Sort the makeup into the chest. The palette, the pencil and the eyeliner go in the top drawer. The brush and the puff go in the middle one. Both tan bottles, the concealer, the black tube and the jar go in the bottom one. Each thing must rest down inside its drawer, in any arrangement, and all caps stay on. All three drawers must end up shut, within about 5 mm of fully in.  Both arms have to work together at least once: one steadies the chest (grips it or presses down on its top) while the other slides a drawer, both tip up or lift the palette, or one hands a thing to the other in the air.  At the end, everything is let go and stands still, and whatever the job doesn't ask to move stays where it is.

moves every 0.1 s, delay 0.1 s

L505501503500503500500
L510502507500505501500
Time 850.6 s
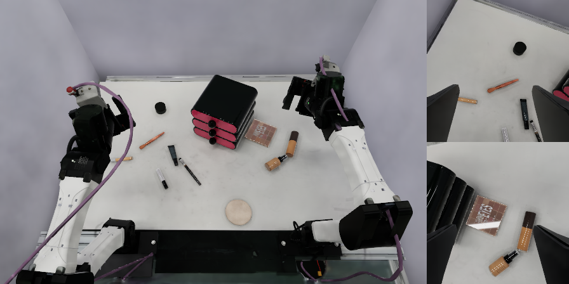C559 R568674388499553585598519490089 L421663369479532592595485527089

L522505515500512502489
L532507523500517503489
L530504522501516503492
L534501524503518503491
L536499525504520503491
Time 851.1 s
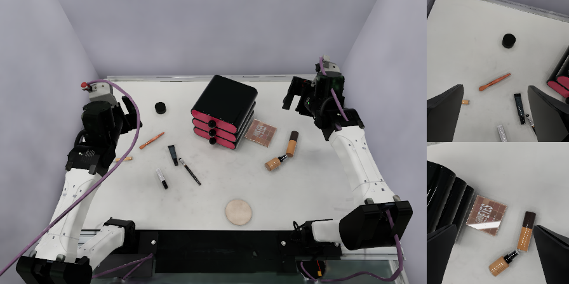C559 R568674388499553585598519490089 L429668374490537593598487515077

L534495523505519503493
R495503498500501500500 L537496526505520503490
R489505495501502500500 L539496527505522503491
R489506495 L536492525506520503494
R480506491504505499492 L537490526506520502491
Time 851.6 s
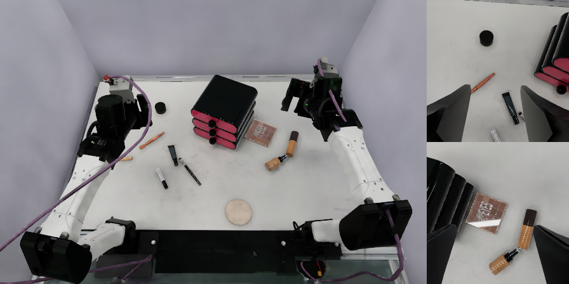C559 R567677387498555583598519490089 L440673381509539591599489495061

R475502490507508499492 L538484526508520502491
R470502488510510499494 L539479527509521501493
R469501489511512500493 L539477528510521501491
R473501490512514501494 L538476527510521501491
R474501491512516501495 L539477527510521501494
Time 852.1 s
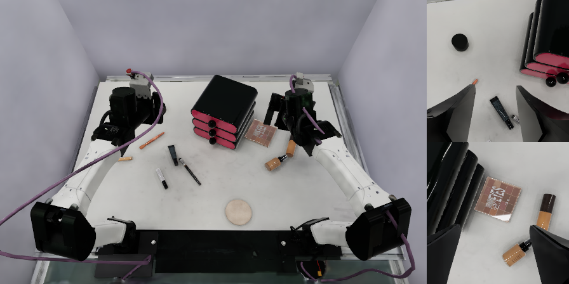C559 R552685381500555583598516489077 L452679389528543586596491474048

R484497495511514502500 L531476521510517501500
R484496496511515502493 L532477521509517501491
R482500495511515502494 L532478521509517501491
R475506492510515501495 L537478525509519500493
R478508493508513500500 L531481520508516500500
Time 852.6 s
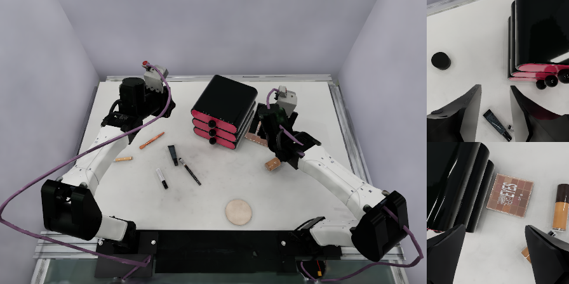C559 R541689376508549587597516482068 L462679396543543580589492456036

R481509494507514500494 L531483519508517500491
R482508494508515500494 L532481520508518500491
R475510491509515500495 L536480524509520500494
R480506492508513500500 L531482519508517500500
R480504496508513500494 L532486517507517501491
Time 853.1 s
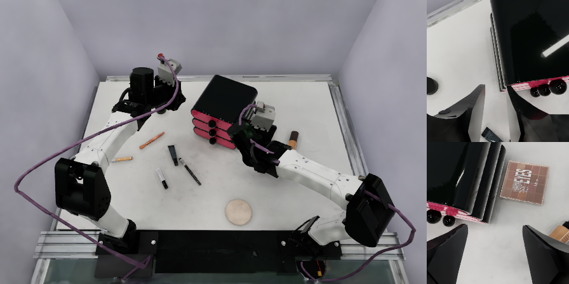C559 R527697370514546588596515476062 L472681403556543571580493441027

R479499500509514501495 L534486517506518501491
R472500501510515501500 L538486521506520501493
R467506502509513500500 L540491521505522502491
R469509505509513499500 L539497518503523502491
R472508510509513499500 L538497516502523502494
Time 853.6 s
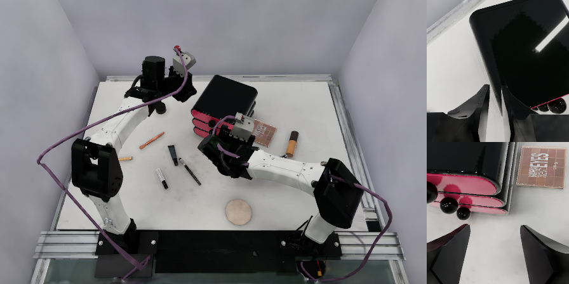C559 R514704369522543587594516468057 L483681411568542560568496426013

R473506515509512499494 L535498513502521502500
R472506518509511498494 L533501509502520502500
R472506519508510498500 L531503507502519501500
R482501515508508497500 L524500503502515501500
R486502517507507497500 L516505499502511500500
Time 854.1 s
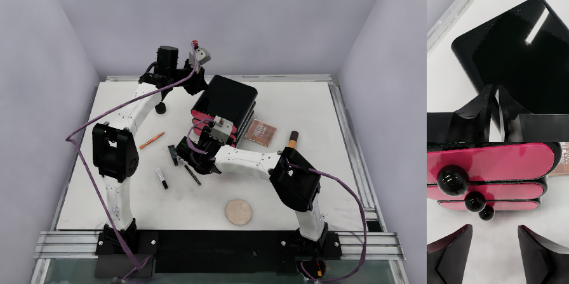C559 R499713375530541586590518460052 L494685419578544545551498414010

R491501519507506496500 L509507495502507500500
R488500523507506496500 L507506496503505499500
R493500519506505496500 L507508497502505499500
R502498518506504495500 L507503498503504498500
R511494518506504496500 L507498499505504498500
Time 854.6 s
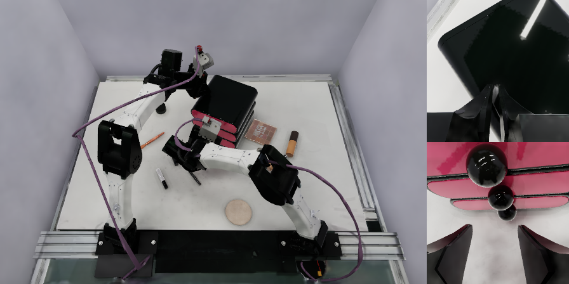C559 R492718380532539586589518458052 L495691418579546541547496412010

R513491521506504496500 L507500499504504498500
R513493520506504496500 L507499499504504498500
R513495515505503495500 L507496499504504498500
R511498512504502494500 L506498498503503498500
R512500511503502494500 L506499498503503499500
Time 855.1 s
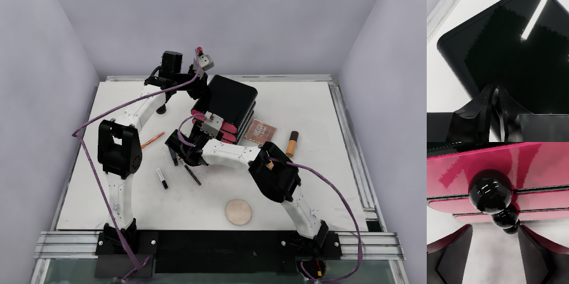C559 R493718385533538586588521457052 L496692418580545541547497412010

R512499512503502494500 L505500497502503499500
R512499511503502495500 L505501496501503499500
R510499508503502495500 L505501496501503500500
R509498505502502495500 L504501496
R507497503502502495500 L504501496
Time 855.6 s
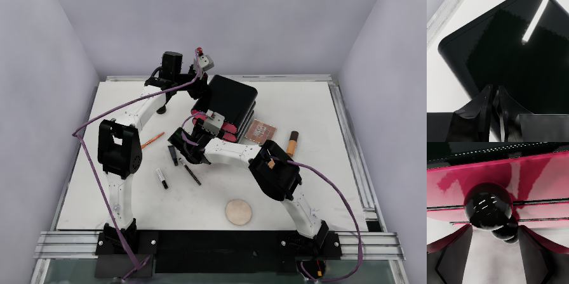C559 R495719388534537587588521457052 L496692419580543541546498411010

R507497502502502495500 L504501495
R507497502502502495500 L504501495
R507497502502502496500 L504501495
R507497502502502496500 L504501496
R505498502502502497500 L503501496
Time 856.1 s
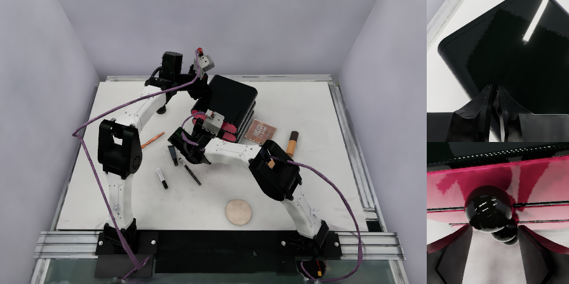C559 R495718388535536587588519457052 L496692419580543541545500411010

R504499501 L502501497
R502500500 L500501498
hold
hold
hold
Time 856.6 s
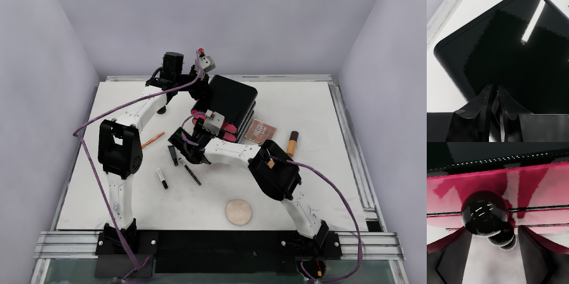C559 R496718389537533587588518456052 L497692418581543540544500410010

hold
L499502499
L499503499
R499500500500500501460 L499506499
R499500500500500501460 L499510499
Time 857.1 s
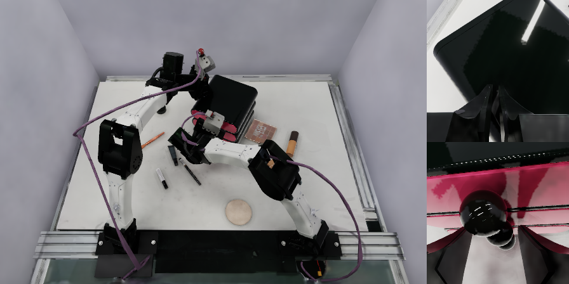C559 R497718389537533587588517456046 L497692418581543539544500410010

R499500500500500501460 L499511499
R498499501500500502472 L498513499
R498499501500500502472 L498513499
R498499501500500502472 L498513500497499501500
R494499493 L498513500497498501500
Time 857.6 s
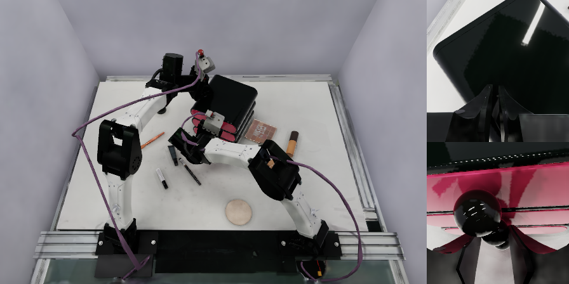C559 R497718389537533587588516456029 L498692418582541540543501410010

R490499486500501502490 L498513500497498501500
R484499473498501503490 L497513500496498502500
R480500462496501504490 L497513500496498502500
R477500457496500504490 L497513500496498502500
R476500453494499505490 L497513500496498502500
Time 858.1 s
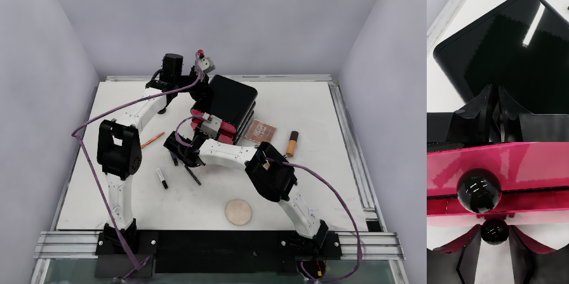C559 R494718383539535585587516454029 L498692418583540540543502410010

R476500453493499506490 L497513500496498502500
R477500454493499506490 L497512499496498502500
R482500463494499506490 L498512499496499502500
R484500467494499506490 L498511500497499501500
R485500472494500506490 L498511500497499501500
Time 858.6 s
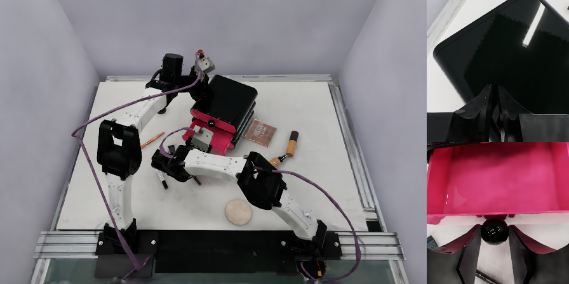C559 R487718370537540584588515455029 L498692418583540540543501410010

R485500474494500507490 L498510500497499501500
R486500476495500507490 L498510500497499502500
R488500478495500506490 L498510500497499501500
R487500480496500507490 L498510500497499502500
R487499482496500507490 L498510500497499502500
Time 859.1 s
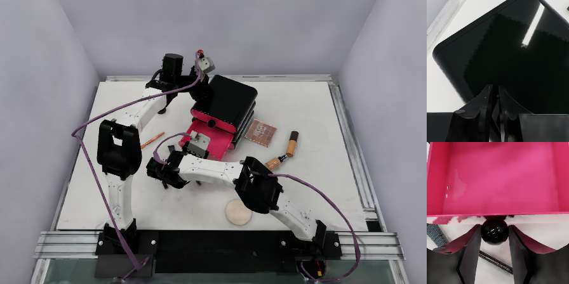C559 R484718363536543583588514455029 L498692418583540540543501410010

R488499483496500507490 L498510500497499502500
R488499483496500507490 L498510500498499502500
R488499483496501506490 L498510500498499502500
R489499486497501506490 L498510500498499502500
R490499489498501506490 L498510500498499502500
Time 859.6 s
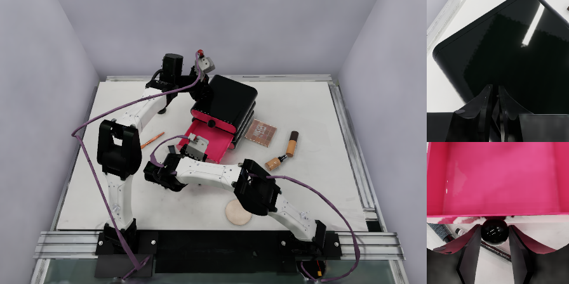C559 R482718360535546582588514455029 L498692418583540540543501410010

R493499491498500505490 L498510500497499502500
R493499492498500506490 L498510500498499502500
R493499492498500506490 L498510500498499502500
R493499492498500506490 L498510500497499501500
R494499492498500505490 L498510500497499501500
R494499492498500505490 L498510500497499502500
R495499494498501504490 L498510500498499502500
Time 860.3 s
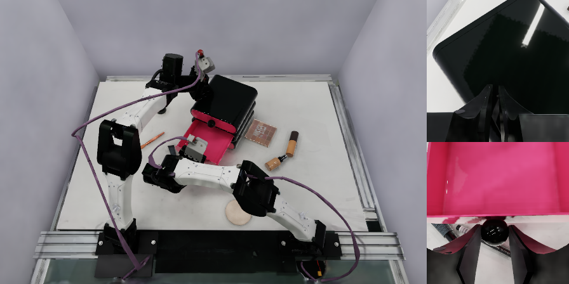C559 R481718359535546582588515455029 L498692418583540540543501410010

R496499496498501504490 L498510500
R497499498498501504490 L498510500
L498510500
R499499502 L498510500498499502500
R499499502 L498510500498499502500
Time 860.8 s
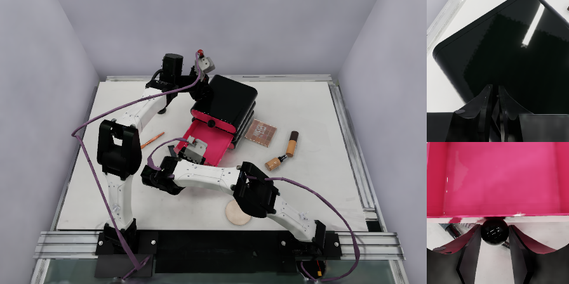C559 R480719357533548581588516454029 L498692418583540540543501410010

R500499503 L498510500498499502500
R500499503 L498510500
R500499503 L498510500
R500499502 L498510500498499502500
R500499502 L498510500498499502500
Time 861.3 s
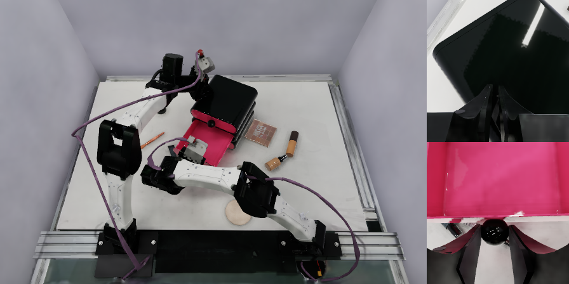C559 R480719356533550580587516454029 L498692418583540540543501410010

R499499502 L498510500498499502500
R499499502 L498510500497499502500
R499499502501500500526 L498504500
R499499501501500500526 L498498500
R499499501501500500524 L496485499
R507498500501498494500 L494472498
R510498500500498491500 L480473494
R510498500500498491500 L468476491
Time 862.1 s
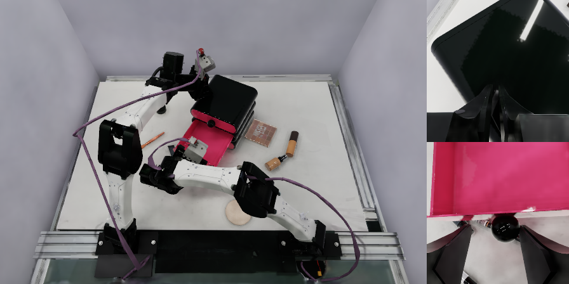C559 R477719357530551581585525453054 L497692417580545539545497411010

R510498499500498491500 L470477492505502498500
R510494499500498492500 L461481490506501498500
R508490500501498494500 L458487490506501498500
R507487501501499496500 L457491487507502498500
R505486501502499498500 L463492491507502499500
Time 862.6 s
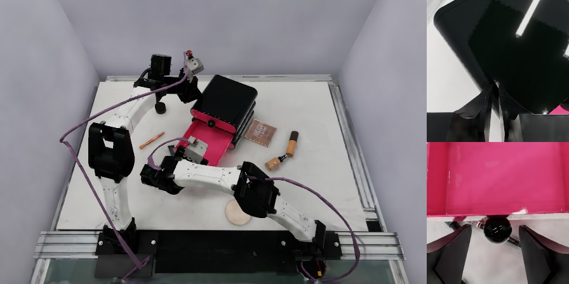C559 R479719356532551580587519454054 L486693413580546538545494411010

R505479500 L465495491506502500500
R505473498502498499500 L472483493511504499500
R507468497502498499500 L470472497516504499500
R506470498502498500500 L475462501518504497500
R508474494502495499500 L474456503520503499510
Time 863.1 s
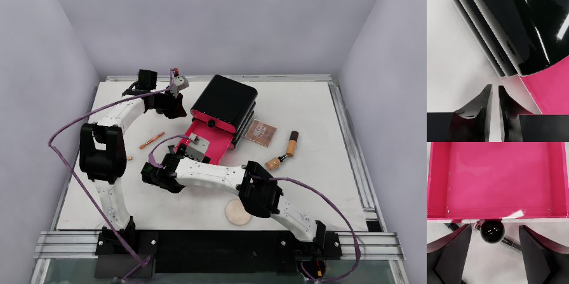C559 R481713355532551580587517454054 L469711405574559533551483415010

R509480489501491498500 L475455503520504500510
R512486484500488497500 L472462500518503502507
R506490486500489498500 L476463504518503502500
R502494485500487499506 L473469505516501504508
R501499485500486499506 L472472506516500506508
